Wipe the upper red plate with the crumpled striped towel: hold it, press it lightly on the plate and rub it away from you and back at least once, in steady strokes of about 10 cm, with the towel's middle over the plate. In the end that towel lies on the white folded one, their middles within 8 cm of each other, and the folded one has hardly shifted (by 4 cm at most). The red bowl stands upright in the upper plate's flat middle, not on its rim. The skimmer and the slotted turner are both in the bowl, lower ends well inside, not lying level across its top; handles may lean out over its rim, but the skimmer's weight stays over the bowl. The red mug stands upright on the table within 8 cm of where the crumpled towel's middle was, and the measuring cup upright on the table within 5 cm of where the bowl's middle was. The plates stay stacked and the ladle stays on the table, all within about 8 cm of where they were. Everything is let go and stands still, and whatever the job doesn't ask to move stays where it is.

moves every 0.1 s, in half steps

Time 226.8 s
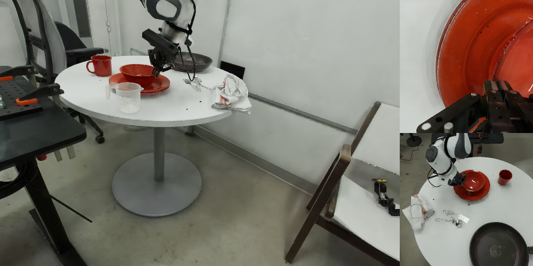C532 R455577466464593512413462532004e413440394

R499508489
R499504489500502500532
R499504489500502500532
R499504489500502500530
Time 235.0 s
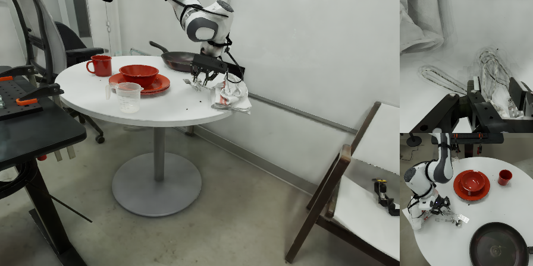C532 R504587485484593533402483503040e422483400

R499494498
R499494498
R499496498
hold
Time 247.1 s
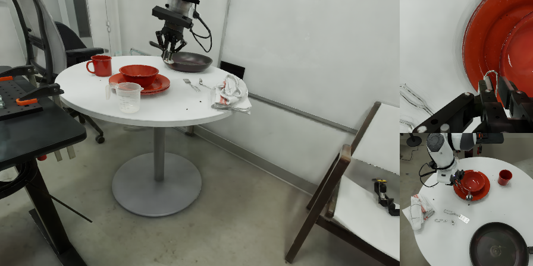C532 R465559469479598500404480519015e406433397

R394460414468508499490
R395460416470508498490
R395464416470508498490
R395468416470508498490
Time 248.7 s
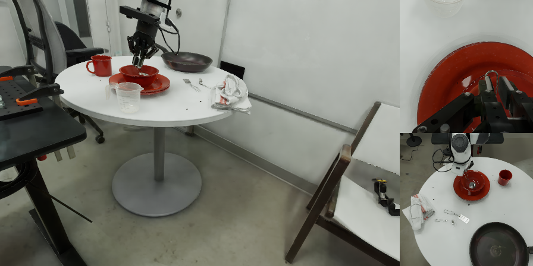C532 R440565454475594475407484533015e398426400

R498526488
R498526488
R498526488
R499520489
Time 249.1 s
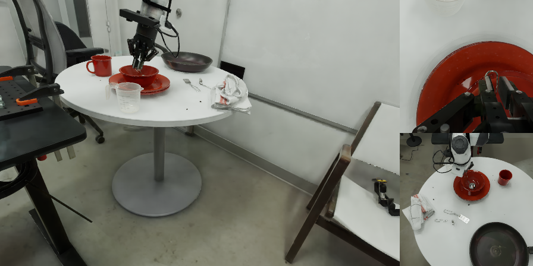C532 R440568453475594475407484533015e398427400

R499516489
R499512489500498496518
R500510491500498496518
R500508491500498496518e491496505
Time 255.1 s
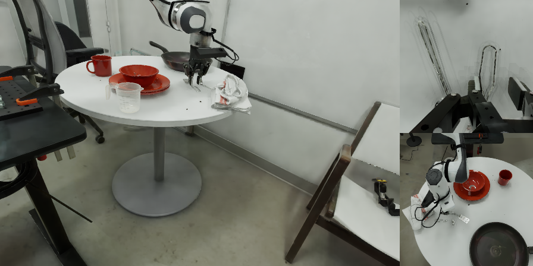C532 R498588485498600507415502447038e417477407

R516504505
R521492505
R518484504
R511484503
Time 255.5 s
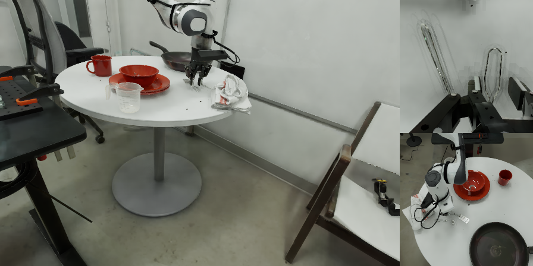C532 R500589486498600508415503448038e417480407

R505490502
hold
R496500497
R495502498
R495502498
R496502497
R496502497
R496502497
R496500497
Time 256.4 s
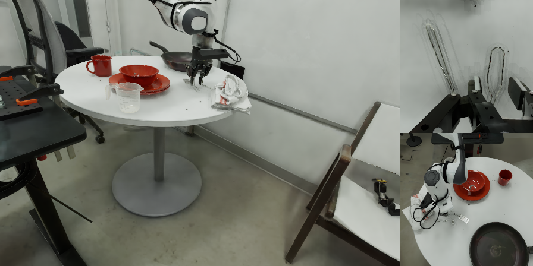C532 R501588486498600509415503448038e418480407

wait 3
R500496500
R502496499
R500496500
R497502504499502503494
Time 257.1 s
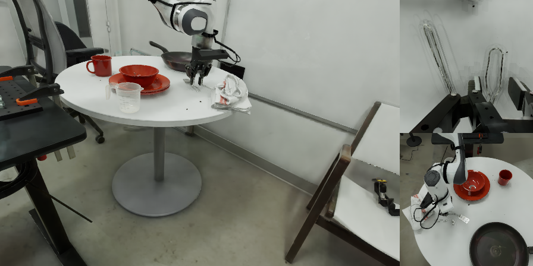C532 R500589486498600508415502448037e418480407

R494508506497504504494
R494510506497504506500
R494516506497504504500
R499520507499506503500
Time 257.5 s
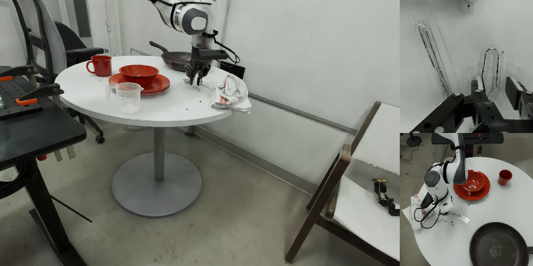C532 R499589485496600507415500448032e418481407

R500524509
R500526509
R503524510
R504520512
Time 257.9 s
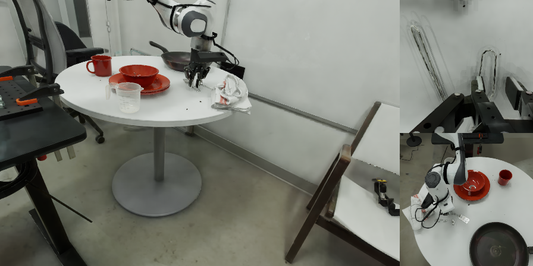C532 R498591485495600507415499448032e418482407

R507516512
R508512514
R508510514
R508510514
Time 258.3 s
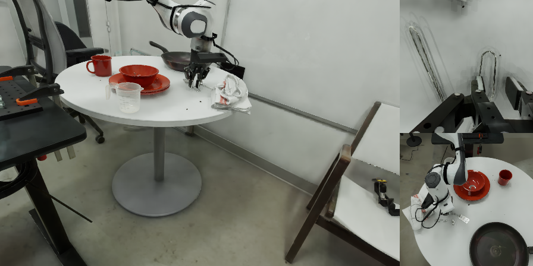C532 R498592485495600507414499448032e417482407

R508510514
R509508513
R511504512
R512502509
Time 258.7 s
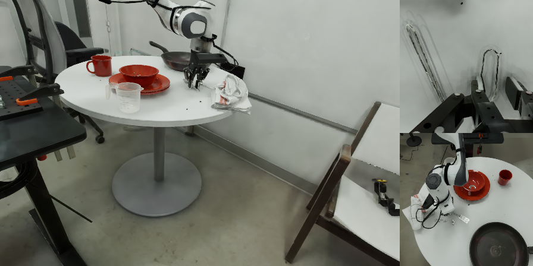C532 R498592486495600506414498449032e417484408

R511502508
R510502506
R509502504
R509502504
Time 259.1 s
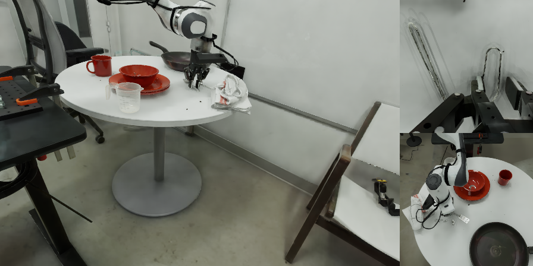C532 R498592486495600507414499450032e417485408

R508502502
R507502501
R506502499
R506502499
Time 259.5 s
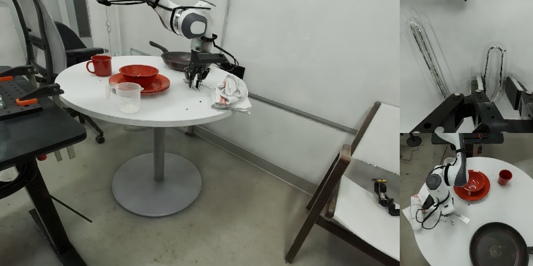C532 R498593487495600507413499450032e416486409

R506502499
R506502499
R505502497
R505502497
R505502497
R505502497
R505502497
R505502497499498498468
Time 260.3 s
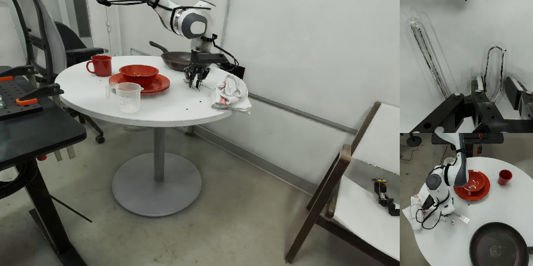C532 R498592487495600507413499450031e416486409

R505502497499498498468
R505502497499498498471
R501504493498498501480
R501504493498498501482
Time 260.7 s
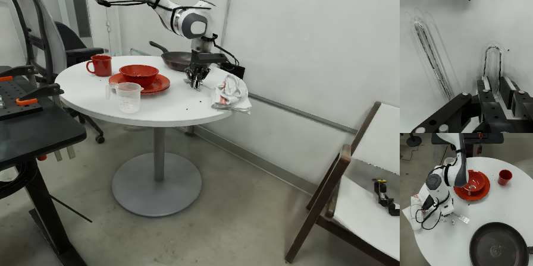C532 R499592487496600508413500450019e416487409

R501504493498498501482
R501504493500498500482
R501504493
R501504493
R501504493
R501504493
R501490493
R501478493
R496442493
R493408492
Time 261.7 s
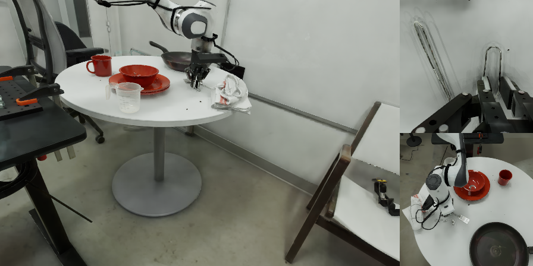C532 R499592488496600508413500450019e416485409

R476368486
R459332479
R461352474
R462388468
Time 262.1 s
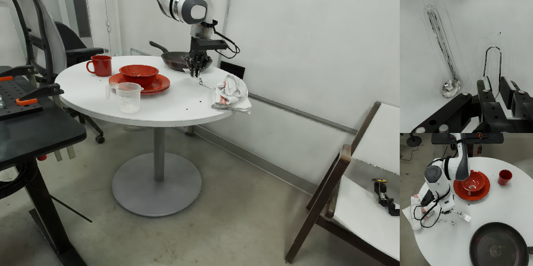C532 R497578489497600508414501450019e417473407

R469428467
R473456471
R480466476
R486464483
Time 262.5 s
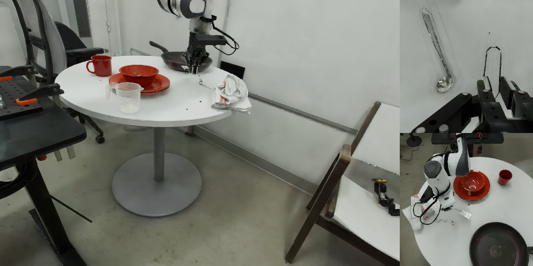C532 R496575487496600508413501450019e417466405

R484462483
R480468488
R473482492
R472500495495498503490
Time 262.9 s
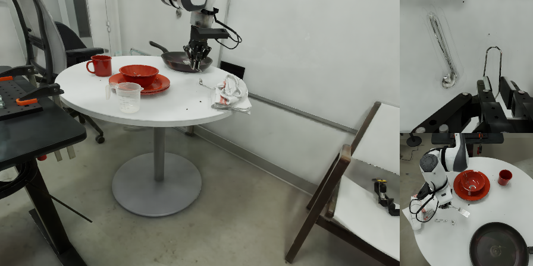C532 R496569486497600509413502451018e417461403

R475514495495498503490
R484518495
R495514498
R504508503
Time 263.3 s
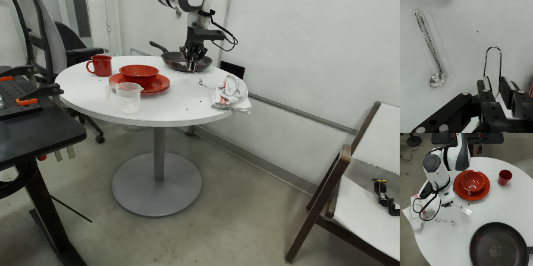C532 R493571485495600507413499450018e417459403

R509502504
R511500503
R511500503
R511500503
R508500502
R508502502
R505502502
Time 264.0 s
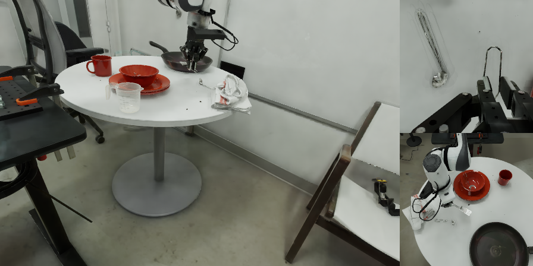C532 R493570485496600507413500450018e417459403

R505504502
R503504501
R503506501
R502506499
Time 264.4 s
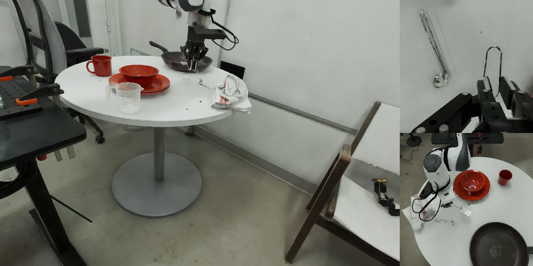C532 R494570485496600507413500450018e416459404

R500504500
hold
hold
hold
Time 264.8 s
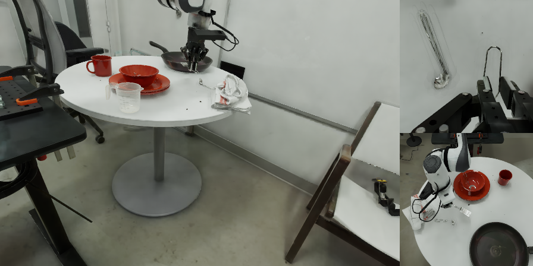C532 R494571485496600507413500450018e417460404

hold
hold
R496498497
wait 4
R476478490494514501490
R456458481487528500490
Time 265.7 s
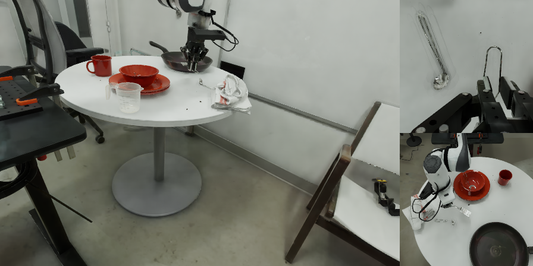C532 R493571485496600506412499453018e416459404

R429452470482534501490
R408452456479534500490
R405460447479532500490
R401466435478532498490
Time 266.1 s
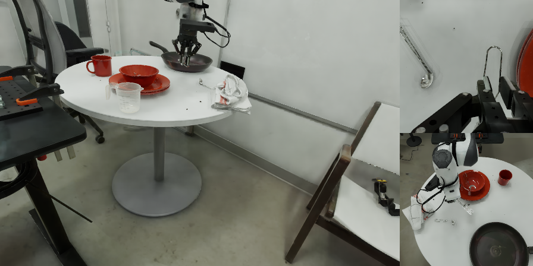C532 R485566485495600500406496467018e413452405

R400470429478534498490
R406472431480530497490
R404472431480532497490
R403470430480532497490
